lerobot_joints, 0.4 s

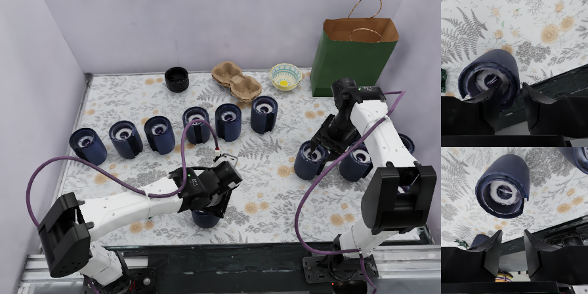R joints -2 91 81 -73 -5 40, 281 -280 157, 13 6 -99, -66 -73 -13, 35. L joints -63 87 65 -45 -15 -35, 168 28 107, 40 -21 -89, -43 -90 2, 34. Camera -178 11 952, 54 -1 -84, -6 -100 -3
{"right_j1.pos": -2.1, "right_j2.pos": 91.3, "right_j3.pos": 81.1, "right_j4.pos": -72.9, "right_j5.pos": -4.5, "right_j6.pos": 40.5, "right_grip.pos": 38, "left_j1.pos": -63.0, "left_j2.pos": 87.3, "left_j3.pos": 64.5, "left_j4.pos": -44.8, "left_j5.pos": -14.8, "left_j6.pos": -34.6, "left_grip.pos": 37}

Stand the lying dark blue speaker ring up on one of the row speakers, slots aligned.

{"right_j1.pos": -2.3, "right_j2.pos": 88.7, "right_j3.pos": 79.9, "right_j4.pos": -74.2, "right_j5.pos": -0.5, "right_j6.pos": 63.8, "right_grip.pos": 38, "left_j1.pos": -62.9, "left_j2.pos": 88.9, "left_j3.pos": 66.5, "left_j4.pos": -45.4, "left_j5.pos": -14.6, "left_j6.pos": -34.1, "left_grip.pos": 32}
